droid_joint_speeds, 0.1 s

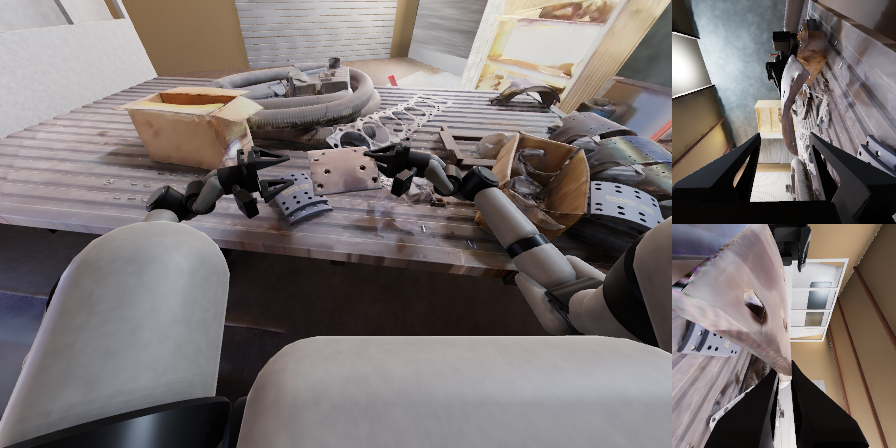R joints -17 29 -11 -100 -39 -54 -21, 559 -18 259, 32 95 -1, 2 0 100, 12. L joints -6 43 9 -100 -18 -74 -29, 499 168 257, 31 -95 0, 0 0 -100, 59. Torso joints 440. Base. Camera 65 61 536, 70 0 -72, 0 -100 0

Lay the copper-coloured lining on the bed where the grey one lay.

[0.00, 0.00, 0.00, 0.00, 0.00, 0.00, 0.00, 1.00, -0.11, -0.19, -0.12, 0.01, -0.17, 0.12, 0.00, 0.35, 0.000, 0.000, 0.000, 0.00]
